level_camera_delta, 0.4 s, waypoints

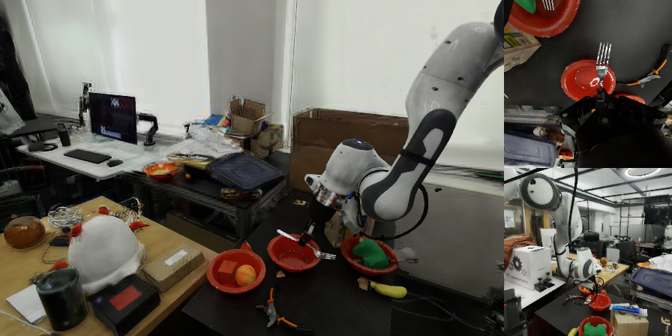R 162 494 643, -28 95 14, -42 1 -91, 8. Camera 611, 0 37 93, 100 -1 0

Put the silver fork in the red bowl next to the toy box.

R454518548507499519492
